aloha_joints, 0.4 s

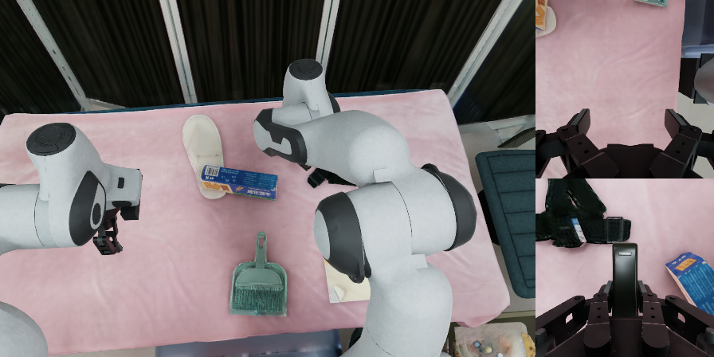R joints 4 24 6 -115 -3 138 103, 597 -149 105, -1 0 -100, -69 73 1, 26. L joints -1 -39 1 -154 -1 112 44, 321 245 286, -5 -2 -100, -100 -1 5, 85. Camera -18 -43 1181, 44 -2 -90, -4 -100 1
[-0.016, -0.687, 0.010, -2.692, -0.011, 1.950, 0.768, 1.00, 0.064, 0.412, 0.104, -2.000, -0.056, 2.404, 1.804, 0.31]

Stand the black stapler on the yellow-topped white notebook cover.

[-0.016, -0.687, 0.010, -2.692, -0.011, 1.950, 0.768, 1.00, 0.063, 0.410, 0.103, -2.005, -0.056, 2.412, 1.803, 0.00]
